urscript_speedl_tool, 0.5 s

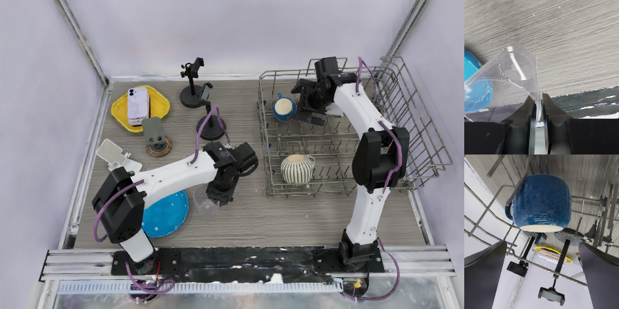R 200 816 661, -22 89 40, -16 37 -92, 86. L -51 868 336, -3 99 14, 94 8 -34, 6. Camera 968, -1 87 50, 100 1 0

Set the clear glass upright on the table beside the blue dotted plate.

speedl(in_tool([0.000, 0.000, 0.000, 0.00, 0.00, 0.00]), a=5) # right
rq_move(0) # right
speedl(in_tool([-0.012, 0.001, 0.032, -0.07, 0.11, -0.04]), a=5) # left
rq_move(255) # left
